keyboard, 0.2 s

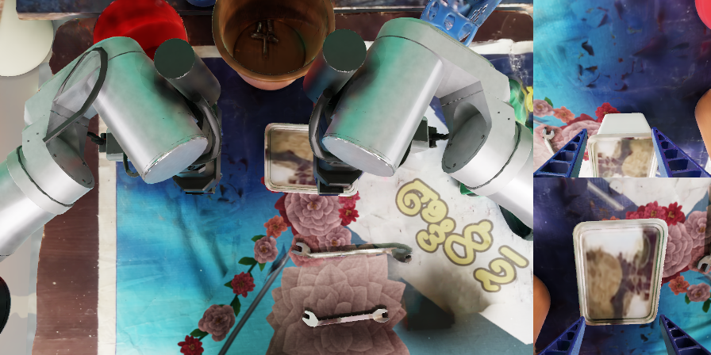R 98 692 107, 0 100 -1, -1 -1 -100, 64. L -46 716 108, 14 99 0, 1 0 100, 57. Camera 848, 3 99 10, 100 -4 0

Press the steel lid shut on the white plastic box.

esc
